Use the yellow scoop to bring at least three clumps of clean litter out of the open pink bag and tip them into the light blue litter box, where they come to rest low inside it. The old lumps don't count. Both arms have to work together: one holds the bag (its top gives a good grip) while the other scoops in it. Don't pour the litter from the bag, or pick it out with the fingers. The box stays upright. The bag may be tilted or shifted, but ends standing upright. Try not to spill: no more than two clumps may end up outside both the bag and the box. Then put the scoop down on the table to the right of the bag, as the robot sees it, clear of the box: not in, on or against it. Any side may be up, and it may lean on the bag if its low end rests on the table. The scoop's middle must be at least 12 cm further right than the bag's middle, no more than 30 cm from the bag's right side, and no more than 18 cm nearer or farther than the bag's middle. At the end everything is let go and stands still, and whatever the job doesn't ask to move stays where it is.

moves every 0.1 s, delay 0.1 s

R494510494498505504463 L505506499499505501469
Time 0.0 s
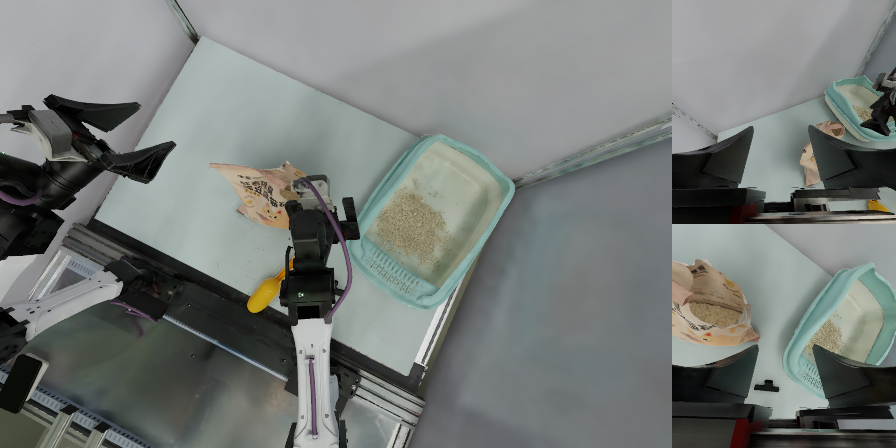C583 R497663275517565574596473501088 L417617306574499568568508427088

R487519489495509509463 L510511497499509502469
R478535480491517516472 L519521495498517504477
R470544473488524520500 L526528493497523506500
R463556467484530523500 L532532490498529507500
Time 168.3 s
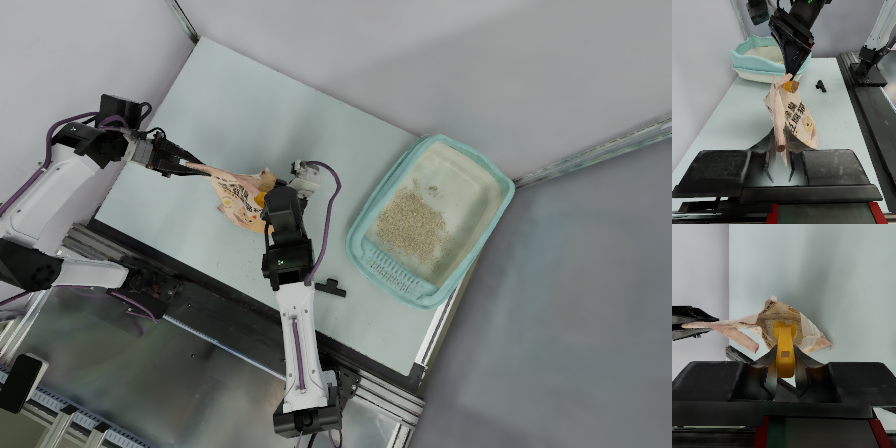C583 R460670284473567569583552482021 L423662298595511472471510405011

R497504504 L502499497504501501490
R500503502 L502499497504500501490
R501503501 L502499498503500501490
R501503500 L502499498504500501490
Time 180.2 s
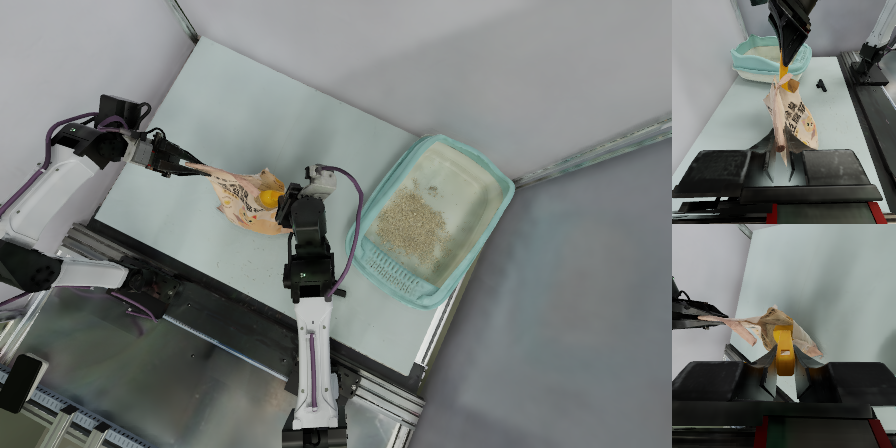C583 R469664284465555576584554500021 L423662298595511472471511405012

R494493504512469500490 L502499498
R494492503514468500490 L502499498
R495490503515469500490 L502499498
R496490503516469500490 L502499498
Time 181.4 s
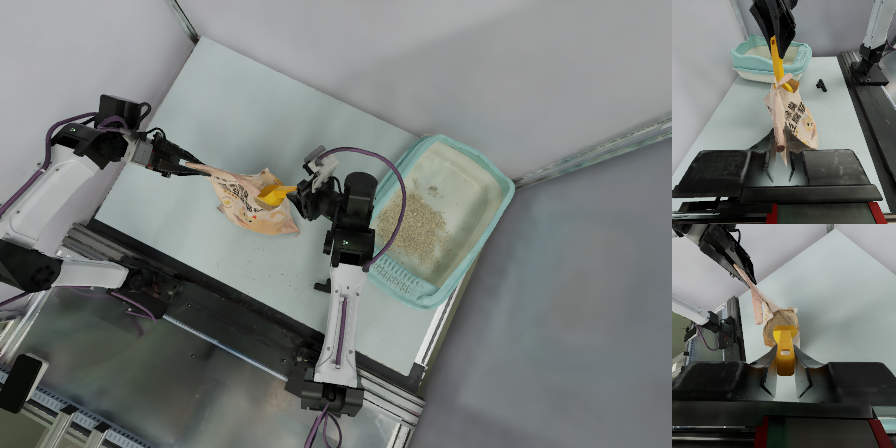C583 R472659287422533553562537569021 L423662298595511472471511405012

R500487497513480497490 L502499498
R501489497512482496490 L502499498
R502488496510485495490 L502499498
R503487495510487494490 L502499498
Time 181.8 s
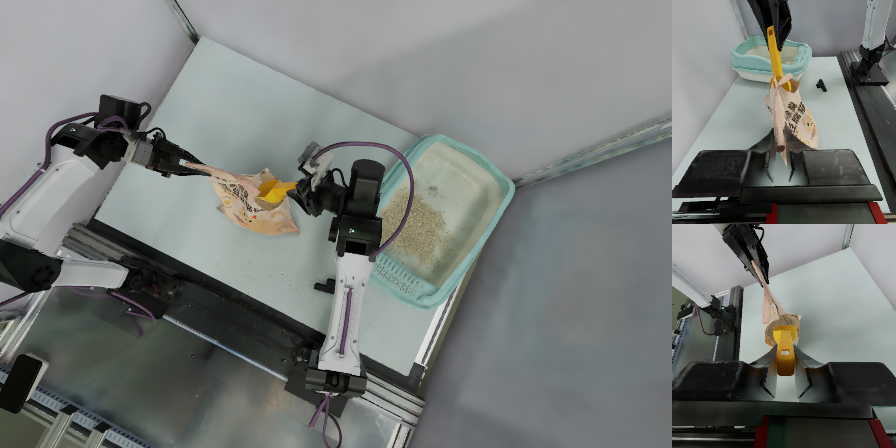C583 R472654288415530543551525582021 L423662298595511472471511405012

R505485490508490492490 L502499498
R506487486506493491490 L501499498
R506487481503498491490 L501499498
R506486478501501491490 L502499498
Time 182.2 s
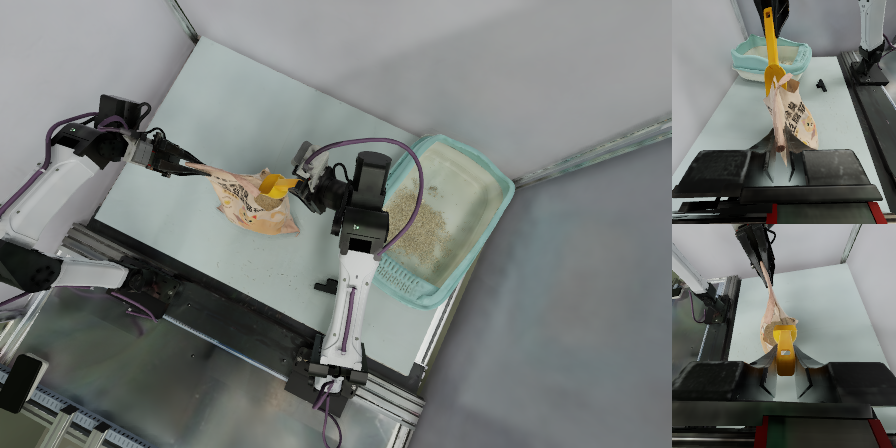C583 R474647287415533541546510588021 L423662298595511472471511405012

R508483473500506492490 L502499498
R512473468502510492490 L502499498
R516467463504514495490 L502499498
R518464462505517498490 L502499498
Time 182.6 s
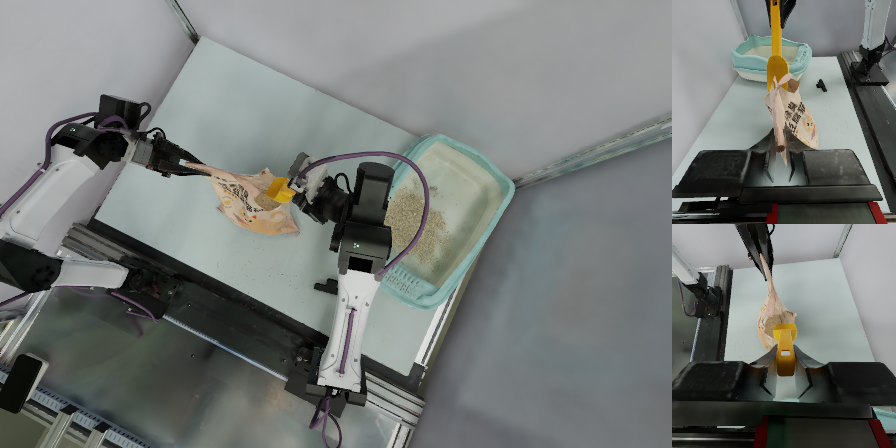C583 R478643281421540547552502586021 L423662298595511472471511405012

R516466465505517503490 L503499503500500502490
R512466467504515506490 L504500507498500502490
R507471474503511508490 L506501516493499503490
R504476479501508508490 L507502525489498504490
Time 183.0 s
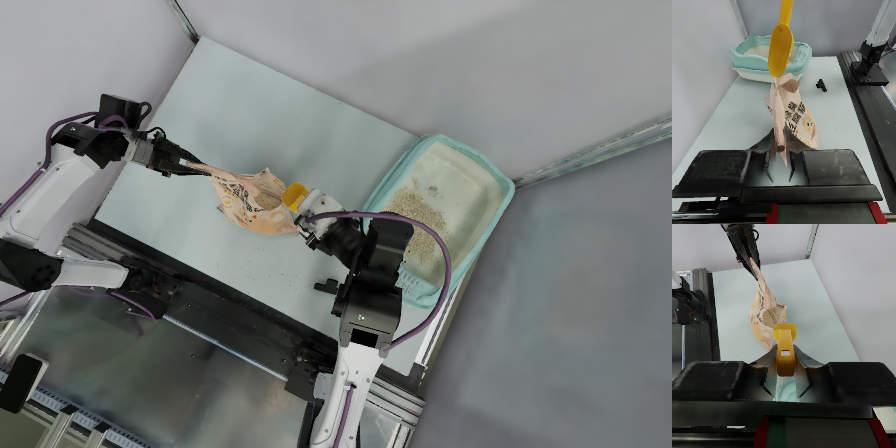C583 R486632270434537565567491573021 L424662299595512472471510405012

R497487487499503508490 L509504533484497505490
R492496492496500508490 L509507538481496505490
R489502495495497507490 L508510542478494505490
R488503495495496507490 L506513544477493505490
